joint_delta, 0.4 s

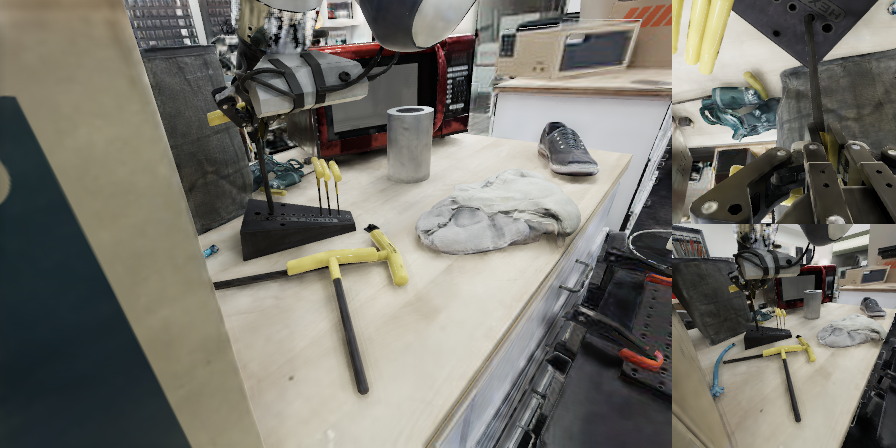R joints 6 17 26 -111 -62 144 85, 644 307 186, 63 -12 -77, 18 98 0, 12. Camera 195 571 294, 65 -59 -48, -70 -71 -8

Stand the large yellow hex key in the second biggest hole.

R508517497514488495511488
